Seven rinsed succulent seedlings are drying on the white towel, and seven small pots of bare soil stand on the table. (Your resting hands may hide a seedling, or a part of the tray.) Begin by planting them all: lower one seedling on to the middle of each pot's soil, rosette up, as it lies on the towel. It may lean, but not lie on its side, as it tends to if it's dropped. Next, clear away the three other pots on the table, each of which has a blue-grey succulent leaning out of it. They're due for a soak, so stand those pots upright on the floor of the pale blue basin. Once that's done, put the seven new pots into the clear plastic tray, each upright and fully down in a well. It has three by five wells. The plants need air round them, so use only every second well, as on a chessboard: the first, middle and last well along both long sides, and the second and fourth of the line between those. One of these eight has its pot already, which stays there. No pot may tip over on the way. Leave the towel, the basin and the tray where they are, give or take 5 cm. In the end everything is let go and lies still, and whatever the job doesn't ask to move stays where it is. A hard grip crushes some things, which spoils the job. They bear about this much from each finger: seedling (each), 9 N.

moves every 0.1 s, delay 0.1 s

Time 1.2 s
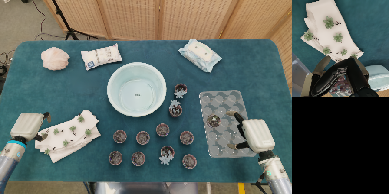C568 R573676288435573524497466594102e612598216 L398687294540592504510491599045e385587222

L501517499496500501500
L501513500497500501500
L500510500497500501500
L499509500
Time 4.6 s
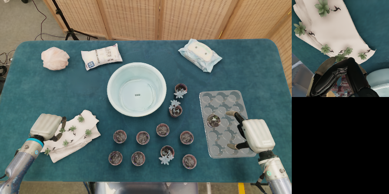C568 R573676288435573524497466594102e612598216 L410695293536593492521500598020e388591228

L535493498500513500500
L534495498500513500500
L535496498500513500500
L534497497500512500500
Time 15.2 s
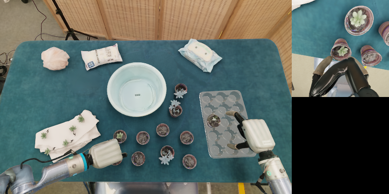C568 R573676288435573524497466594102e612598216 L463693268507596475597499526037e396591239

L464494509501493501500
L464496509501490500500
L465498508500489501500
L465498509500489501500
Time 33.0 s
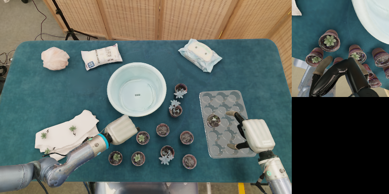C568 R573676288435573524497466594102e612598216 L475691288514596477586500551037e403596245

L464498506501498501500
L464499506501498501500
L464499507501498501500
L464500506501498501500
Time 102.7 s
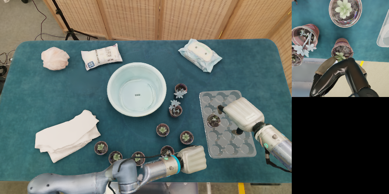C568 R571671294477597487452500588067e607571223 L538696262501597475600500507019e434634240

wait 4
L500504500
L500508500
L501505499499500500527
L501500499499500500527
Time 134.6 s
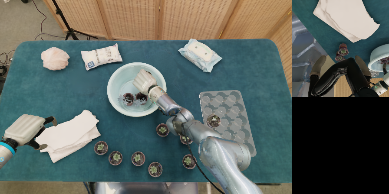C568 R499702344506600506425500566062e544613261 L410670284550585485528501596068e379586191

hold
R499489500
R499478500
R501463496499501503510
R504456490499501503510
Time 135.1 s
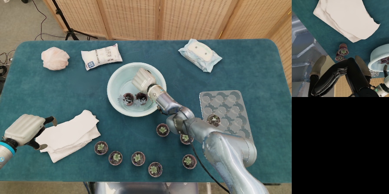C568 R498696343507600506424501565064e546606263 L410670284550585485528501596068e379586191

R508467482497501504507
R511481473495501505500
R509494482497501502500
R510498483497501502500
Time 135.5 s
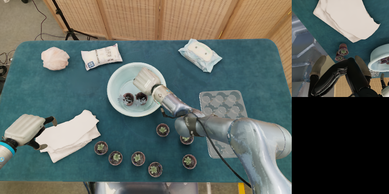C568 R500684334501600502424500565069e553590265 L410670284550585485528501596068e379586191

R512500472495501504500
R513501469495501504500
R512501470495500505500
R513502469495500505500
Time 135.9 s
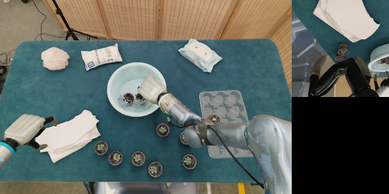C568 R504684323496600495425500566069e560587265 L410670284550585485528501596068e379586191

R513502470495501504500
R511502470495501504500
R513504469495500505500
R513506469495500504500
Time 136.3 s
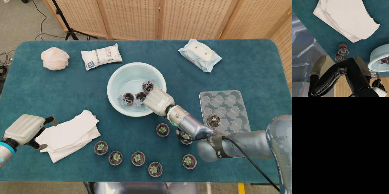C568 R508685310489599488425500566069e568586263 L410670284550585485528501596068e379586191

R512507474496500503500
R509507478497500503500
R509507482497501502500
R505505489
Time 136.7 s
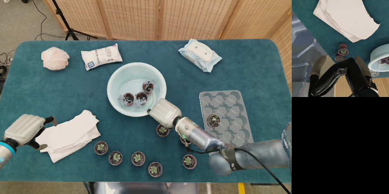C568 R512688300484597482425500566069e575588261 L410670284550585485528501596068e379586191

R504507493
R503509493
R504510492
R503507495
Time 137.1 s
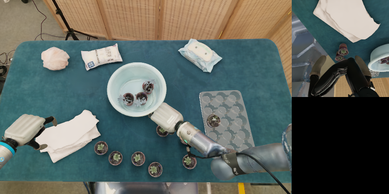C568 R513690296484597481425500566069e576590260 L410670284550585485528501596068e379586191

R503507496
R503507496499500501500
R503507495
R504506496
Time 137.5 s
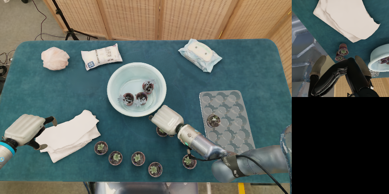C568 R514693295483597481425500566069e577593260 L410670284550585485528501596068e379586191

R502504497
R502502499
R502501500
R502501500
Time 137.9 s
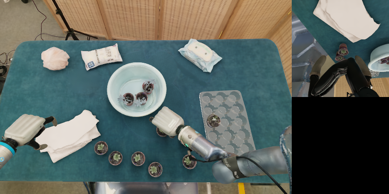C568 R514694294483596480425500566069e577594259 L410670284550585485528501596068e379586191

R502501500
R502501500
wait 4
R500508500
R500515499
R499519497
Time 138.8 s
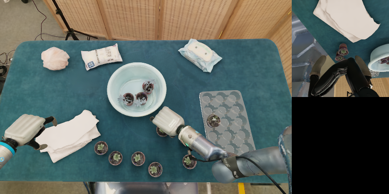C568 R515696294483597481425500566069e577595259 L410670284550585485528501596068e379586191

R499518499
R499513500
R499509499
R499504499500500500466
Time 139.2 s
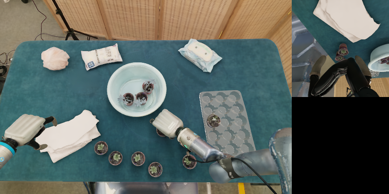C568 R515702294483597481425500566069e576601259 L410670284550585485528501596068e379586191

R499501499500500500466
R499500500500500500487
hold
hold
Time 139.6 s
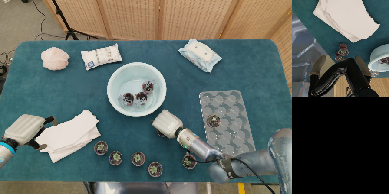C568 R515703294483597480425500566050e576601259 L410670284550585485528501596068e379586191

hold
R500489500500500500506
R502478501
R513472509501502500500
R524473514501505500500
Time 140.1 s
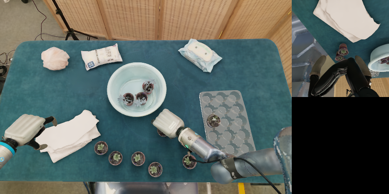C568 R516698294483597480425501566050e578597259 L410670284550585485528501596068e379586191

R530480516501507500500
R531487515500509500500
R531490515500509500500
R532492515500509500500
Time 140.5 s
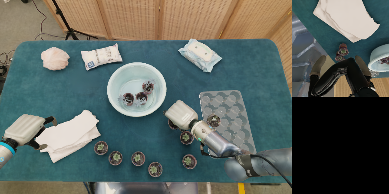C568 R528690300481597482433500574050e583589256 L410670284550585485528501596068e379586191

R533494516501510500500
R532495516501509500500
R532496517500509500500
R533496517500509499500
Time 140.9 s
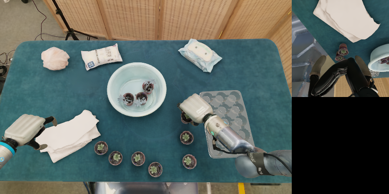C568 R541688306478596485443500582050e587586253 L410670284550585485528501596068e379586191

R531497516501509500500
R532498516501510500500
R533499516500510500500
R532498516500509500500
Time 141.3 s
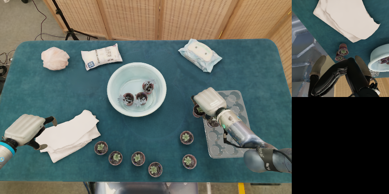C568 R554688312477596488455500589050e590585251 L410670284550585485528501596068e379586191

R532498516501509499500
R533499516501509500500
R531499516500509500500
R532500515500509499500
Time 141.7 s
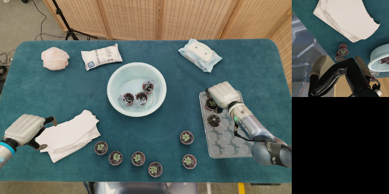C568 R567688318475597491467500594050e592585250 L410670284550585485528501596068e379586191

R531500516500509500500
R531500515500509500500
R531502514500509500500
R530503515501509500500
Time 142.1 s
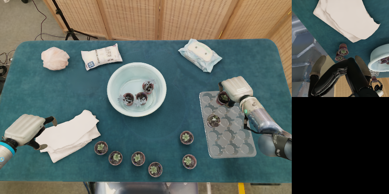C568 R582688326475597495481500598050e592587250 L410670284550585485528501596068e379586191

R528502513500508500500
R517501508500506501500
R514503507500503500500
R513506507500502500500
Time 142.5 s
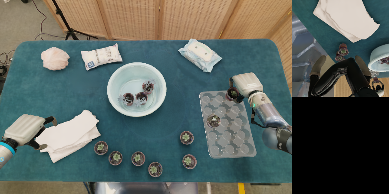C568 R590689329474597497489500599050e592589249 L410670284550585485528501596068e379586191

R514505506
R510504505500501500500
R508503504
R507502503
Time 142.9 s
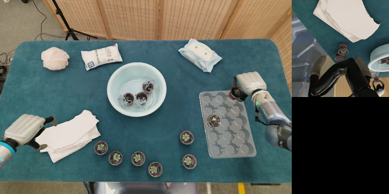C568 R594691332474597497492500600050e593593249 L410670284550585485528501596068e379586191

R507502503500501500500
R507502503
R506502503
R505501503500501500500
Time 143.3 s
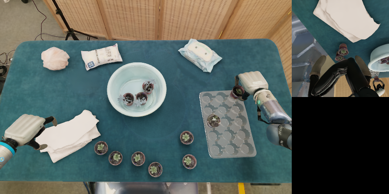C568 R597692333474596498493500600050e593595249 L410670284550585485528501596068e379586191

R503501501
hold
hold
R501498501
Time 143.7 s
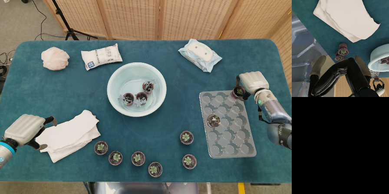C568 R598693333474596498493501600050e593596249 L410670284550585485528501596068e379586191

R501498501
R501499501
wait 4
R500507499
R500515499
R499521498
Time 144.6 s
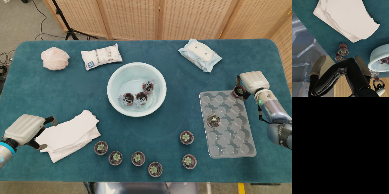C568 R598694333474597498494500600050e593597249 L410670284550585485528501596068e379586191

R499521499
R499515499
R499510499
R500504500500500499531
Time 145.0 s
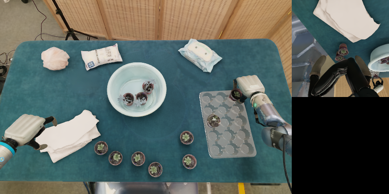C568 R598701333474596498494500600050e591604248 L410670284550585485528501596068e379586191

R500502499500500499531
R498501500500500501514
R498501500500500501505
hold
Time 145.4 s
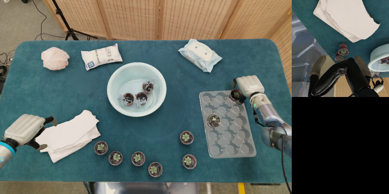C568 R598701333474597498494500600066e591605248 L410670284550585485528501596068e379586191

R499502499
hold
R500496499
R500491500
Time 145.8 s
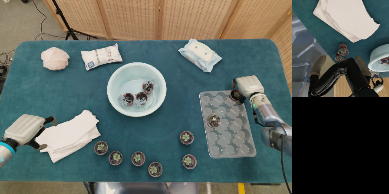C568 R598702333474597498493500600066e591604248 L410670284550585485528501596068e379586191

R496478497501499500500
R489469493
R480472489501495501500
R475480484501491501500
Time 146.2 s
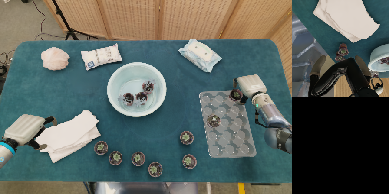C568 R595693330474597498491500600066e594595248 L410670284550585485528501596068e379586191

R484492487500493499500
R486496486500493499500
R479496481500490500500
R474497478500488500500
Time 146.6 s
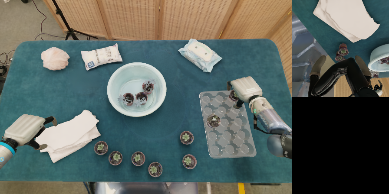C568 R586689324474597495479500598066e596589246 L410670284550585485528501596068e379586191

R475498478500489499500
R474499478500489499500
R474500478500489500500
R475500478500488500500
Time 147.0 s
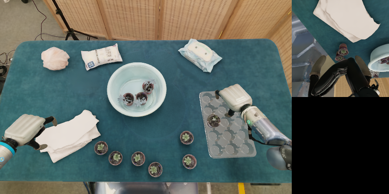C568 R574689314476597491463500593066e597586244 L410670284550585485528501596068e379586191

R475500478500488500500
R475500478500488500500
R474501478500489500500
R474501478500489499500
